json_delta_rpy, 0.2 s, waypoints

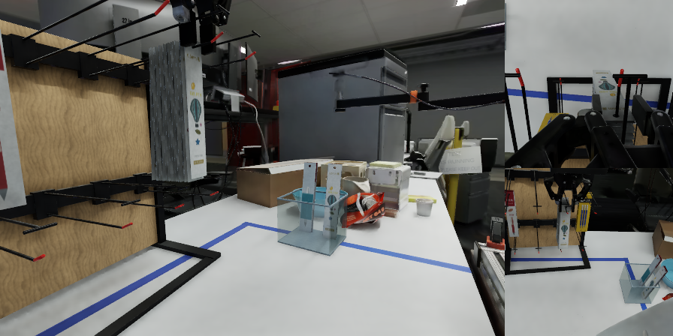R 436 142 388, 1 0 -100, -9 100 0, 33. Camera 191 398 267, 54 -83 -13, -84 -54 -2

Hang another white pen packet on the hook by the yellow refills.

{"arm": {"position": {"x": 4.1, "y": 1.4, "z": -1.5}, "rotation": {"roll": 0.2, "pitch": 0.6, "yaw": 0.0}, "grip": 0.61}}
